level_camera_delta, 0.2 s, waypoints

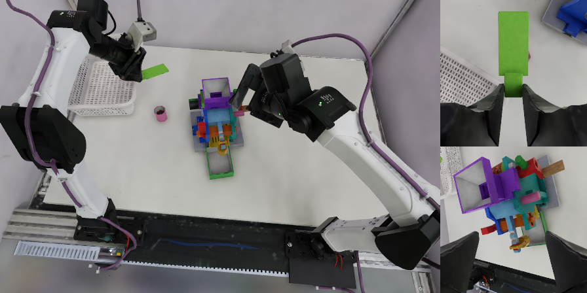R 78 558 406, -28 66 70, 86 49 -12, 85. L -232 606 551, 49 80 35, 56 2 -83, 22. Camera 829, 1 89 46, 100 -1 0

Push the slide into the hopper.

R499500500500500501501 L533508450500531490478
